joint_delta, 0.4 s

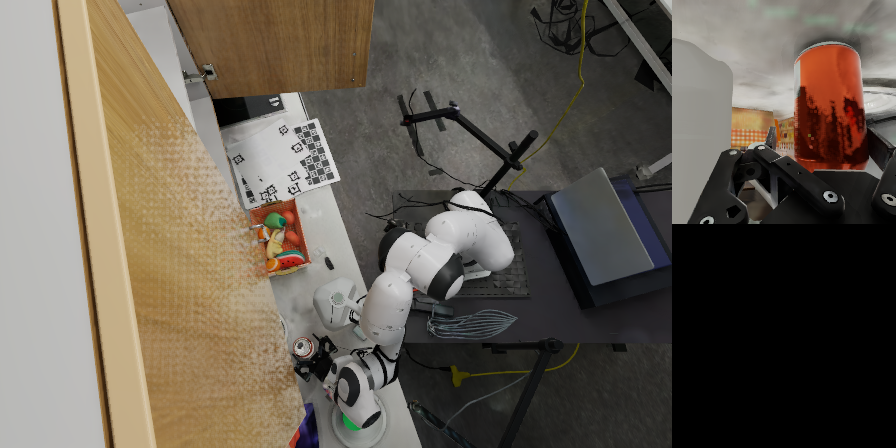R joints 25 42 29 -106 -81 99 147, 534 317 83, 61 -60 -51, 70 71 0, 87. Camera 425 383 1474, 0 -33 -94, -100 -1 0

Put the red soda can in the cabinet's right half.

R511518494520494489496501
